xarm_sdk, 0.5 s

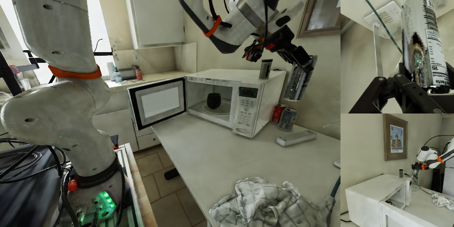R 724 -144 380, 51 -47 -72, 70 72 2, 57. Camera 94 -386 469, 36 84 -42, 90 -43 -9
arm.set_servo_cartesian([723.9, -143.7, 379.8, 178.0, 43.8, 134.5])
arm.set_gripper_position(547)

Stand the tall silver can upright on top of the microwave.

arm.set_servo_cartesian([695.2, -114.3, 443.6, 180.2, 43.8, 137.0])
arm.set_gripper_position(540)
